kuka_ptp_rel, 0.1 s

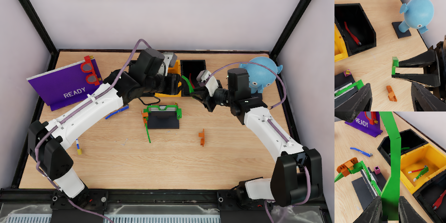R joints 14 78 54 -13 -38 -28, 343 -115 223, 47 75 -47, 86 -51 6, 17. L joints -42 96 93 -35 11 -29, 334 -49 292, 44 -66 -61, -46 -75 47, 42. Camera -164 -6 964, 50 -1 -87, 0 -100 1

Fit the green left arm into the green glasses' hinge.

R: PTP_REL {A1 0.10, A2 0.03, A3 -0.04, A4 0.51, A5 -0.02, A6 0.51}
R: GRIP(0.0)
L: PTP_REL {A1 -0.12, A2 -0.02, A3 0.01, A4 -0.05, A5 -0.17, A6 -0.01}
L: GRIP(41.6)
